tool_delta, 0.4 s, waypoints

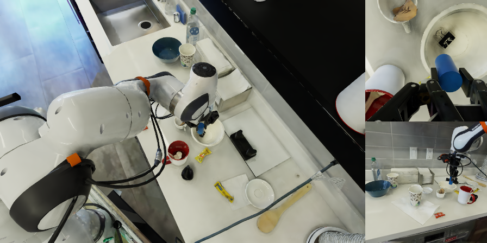R 77 796 379, 4 100 -5, 98 -3 19, 30. Camera 927, 0 89 45, 100 0 0

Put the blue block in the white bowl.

R490539509504501502470
